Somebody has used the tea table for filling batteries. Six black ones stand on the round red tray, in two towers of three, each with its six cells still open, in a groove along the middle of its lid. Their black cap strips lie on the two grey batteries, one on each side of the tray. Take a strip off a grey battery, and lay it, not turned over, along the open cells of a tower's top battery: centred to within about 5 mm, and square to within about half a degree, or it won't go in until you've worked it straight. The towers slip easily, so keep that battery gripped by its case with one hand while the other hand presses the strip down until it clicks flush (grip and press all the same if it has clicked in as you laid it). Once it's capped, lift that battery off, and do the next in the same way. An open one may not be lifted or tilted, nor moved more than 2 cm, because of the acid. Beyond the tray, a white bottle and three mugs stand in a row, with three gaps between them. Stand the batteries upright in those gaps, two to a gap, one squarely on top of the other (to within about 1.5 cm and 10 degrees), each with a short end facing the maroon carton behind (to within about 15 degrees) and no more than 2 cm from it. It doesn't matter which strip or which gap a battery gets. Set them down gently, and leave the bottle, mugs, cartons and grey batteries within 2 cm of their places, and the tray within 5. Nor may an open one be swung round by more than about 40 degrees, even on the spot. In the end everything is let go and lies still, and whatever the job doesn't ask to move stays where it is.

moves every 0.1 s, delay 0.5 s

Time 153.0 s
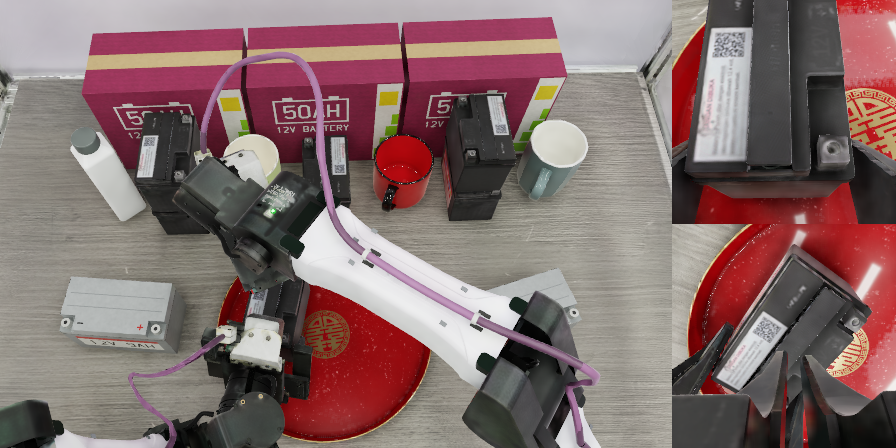C564 R477685324480591537590502544007 L477704312516528595598503483071

R503502496 L502508501
R502498499 L502508501
R501496500 L502507502
R501496501 L501507501
R500496501 L501508500
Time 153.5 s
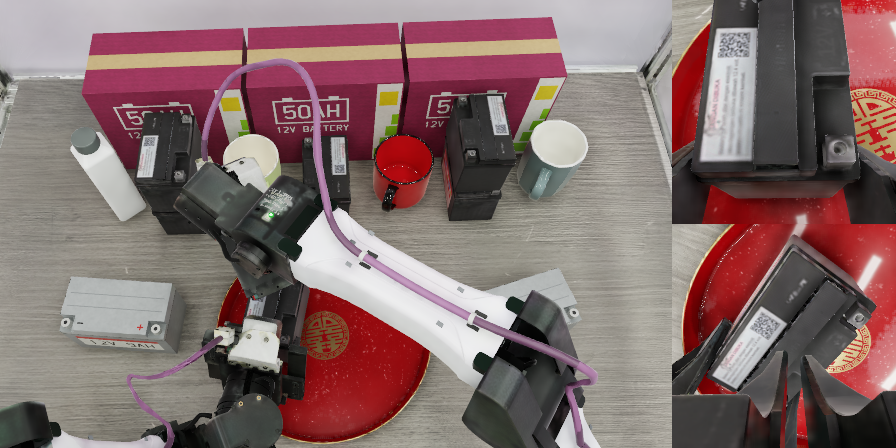C564 R477687322482593533590502544007 L477704312516528595598503482071

R499496501 L501508500
R499496501 L501508501
R499496502 L501507500
R499496502 L501507499
R499496501 L501507498497501501490
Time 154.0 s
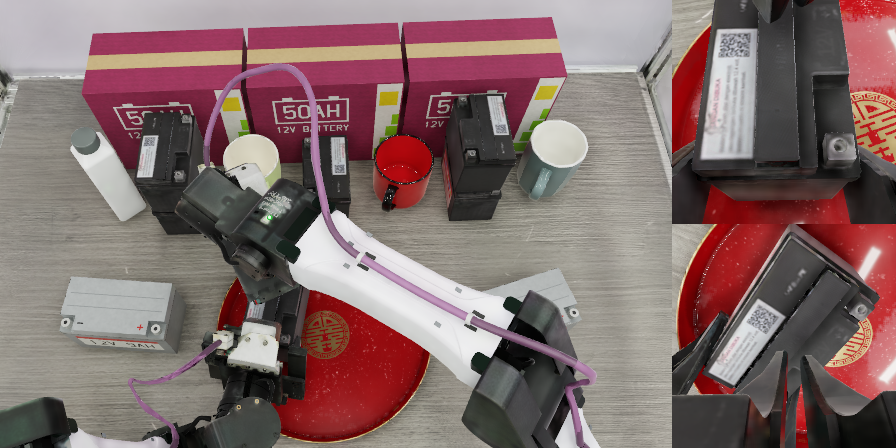C564 R478688321483593532590501544007 L477704312516525595598502483071

R499497502 L501507498497501501490
R499496502 L501507498497501501490
R499497501 L500507498
R499497501 L500507498
R500498501 L500507498
